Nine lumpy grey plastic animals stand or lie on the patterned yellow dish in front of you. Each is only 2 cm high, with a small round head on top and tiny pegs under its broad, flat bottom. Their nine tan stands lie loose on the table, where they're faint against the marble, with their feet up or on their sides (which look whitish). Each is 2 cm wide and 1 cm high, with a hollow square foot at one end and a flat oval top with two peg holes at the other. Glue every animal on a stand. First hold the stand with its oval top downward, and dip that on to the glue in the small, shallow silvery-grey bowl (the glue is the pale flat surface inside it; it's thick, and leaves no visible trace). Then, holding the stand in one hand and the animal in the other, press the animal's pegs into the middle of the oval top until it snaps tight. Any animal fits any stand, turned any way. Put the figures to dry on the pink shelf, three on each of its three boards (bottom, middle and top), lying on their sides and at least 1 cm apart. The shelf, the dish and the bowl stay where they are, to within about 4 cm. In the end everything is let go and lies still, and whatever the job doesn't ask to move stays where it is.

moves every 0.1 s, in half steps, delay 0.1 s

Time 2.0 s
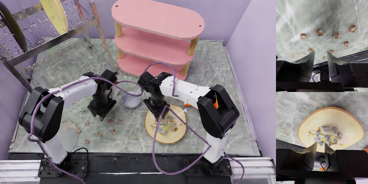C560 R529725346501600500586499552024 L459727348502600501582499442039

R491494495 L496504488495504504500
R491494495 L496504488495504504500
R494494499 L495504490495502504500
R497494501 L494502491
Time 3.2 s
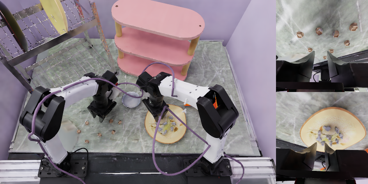C560 R528724346501600500586499551024 L459728347500600499580500440039

hold
L493502519500504500500
L486506538500506500500
L477508565500506500500
L471508590
L474502589507502497500
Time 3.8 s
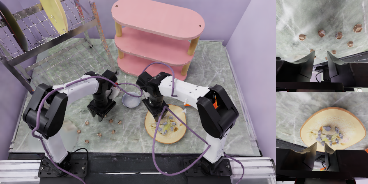C560 R528724346501600500586499551024 L457729351498600496579499438039

L478500575507502497500
L487498553505502499500
L492496544505502496500
L494496534
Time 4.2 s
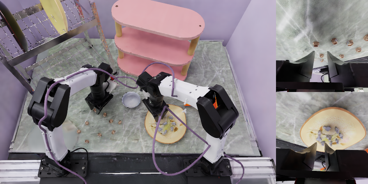C560 R528724346501600500586499551024 L454731360499600497578499438039

L494494525
L499492521
L500492519
L502492520
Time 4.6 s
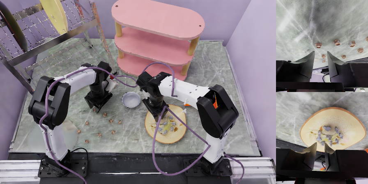C560 R528724346501600500586499551024 L453731361499600497578499437039

L500494516
L499498509
hold
hold
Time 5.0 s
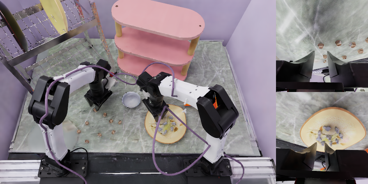C560 R528724346501600500586499551024 L452730364499600499578500438039

hold
R498504499500494500500 L502510501500504500500
R498506499500488500500 L503518502503508499500
R497510498500484500500 L502528504503510499500
R498514496500480500500 L502532501503512499500
R496516495500478500500 L501536498500512500500
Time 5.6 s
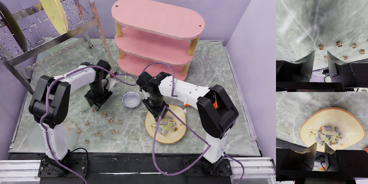C560 R528724346501600500584499554024 L452731364499600499577500436039

R492520493500478500500 L500536496500512500500
R494524491498478499500 L502526497501508498500
R496528491498478499500 L502518497503506499500
R497534489497478498500 L504510498
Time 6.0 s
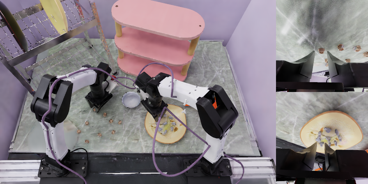C560 R527725346500600501580500561024 L452735364499600498574499433039

R498538487498478496500 L504508498
R501546487498482496500 L502508497
R503552483496486495500 L500508496
R507552485496490495500 L500506496
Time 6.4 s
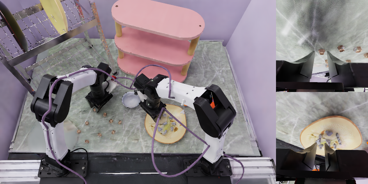C560 R526728347499600501574500567024 L452736364499600499574500432039

R506548487498494496500
R506536487497496498500
R506528487
R505522489
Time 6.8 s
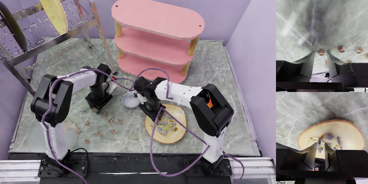C560 R526731346500600501573500568024 L452737364500600499574500432039

R506522487498496496500
R507522485496496495500
R508520484496496495500
R508518486496496495500
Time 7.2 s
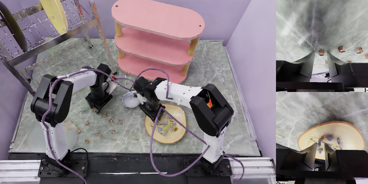C560 R526732346499600501573500568024 L452737364500600499574500432039

R506512490
R502504497
hold
hold
